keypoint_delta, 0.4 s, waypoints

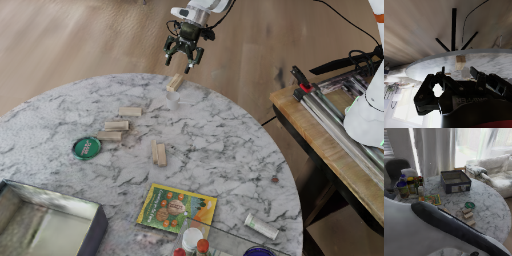R -54 822 944, -37 72 -59, 85 1 -52, 78. Camera 871, 0 78 63, 100 0 0

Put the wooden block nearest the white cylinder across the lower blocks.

R484432309542556604501535533
